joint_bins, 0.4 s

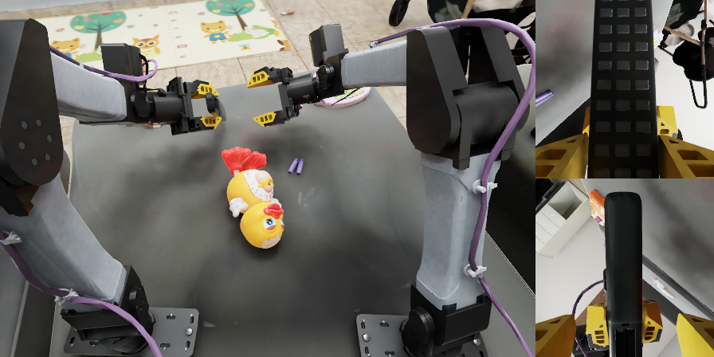R joints 17 126 89 -13 -61 89, 442 57 123, 5 93 -38, -73 -23 -65, 62. L joints 7 100 52 4 56 -95, 409 143 132, 51 -77 -39, 73 14 67, 40. Camera -70 26 551, 58 0 -81, 3 -100 2

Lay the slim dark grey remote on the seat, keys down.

127 138 132 151 120 142 172 127 139 133 142 139 118 0
